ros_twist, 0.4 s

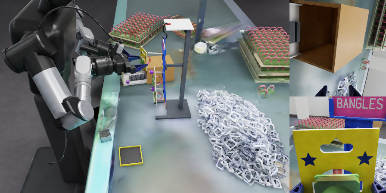R 394 20 327, 92 38 -2, 39 -92 0, 73. L 319 294 179, 83 26 -49, 45 21 87, 26. Camera 384 -1032 962, 1 78 -63, 100 -2 -1

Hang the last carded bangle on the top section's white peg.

right_twist: {linear: {x: 0.000, y: 0.000, z: 0.000}, angular: {x: 0.00, y: 0.00, z: 0.00}}
right_gripper: {position: 0.060}
left_twist: {linear: {x: 0.040, y: 0.051, z: -0.008}, angular: {x: -0.18, y: 0.48, z: 0.53}}
left_gripper: {position: 0.025}
